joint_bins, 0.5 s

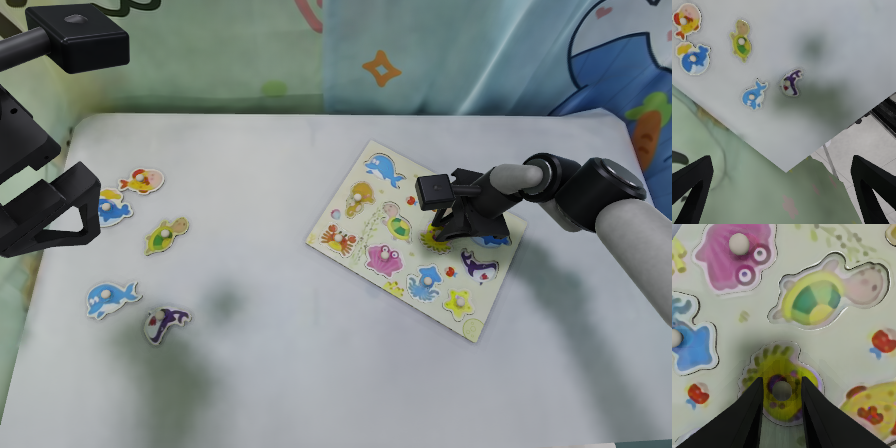R joints -39 47 -45 -70 -2 -4 -73, 470 -259 27, -12 40 -91, 99 8 -10, 24. L joints -101 42 -80 -92 82 81 -23, 398 148 316, -2 -3 -100, -69 -72 3, 89. Camera 251 -48 607, 37 -7 -93, -5 -100 6

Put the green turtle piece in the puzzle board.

117 130 107 83 147 186 151 81 128 128 128 128 128 128 128 253
